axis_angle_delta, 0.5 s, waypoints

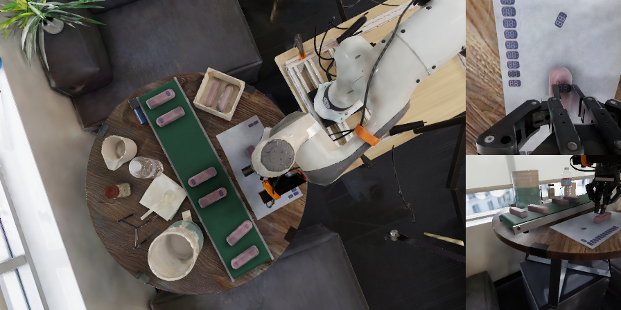R 414 101 49, 1 1 -100, 100 3 1, 16. Camera 510 96 963, -3 -7 -100, -89 45 0

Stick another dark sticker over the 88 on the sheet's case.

position: -0.3 -0.2 0.0; rotation: -0.74 0.65 0.16 1.1; gripper: 0.0
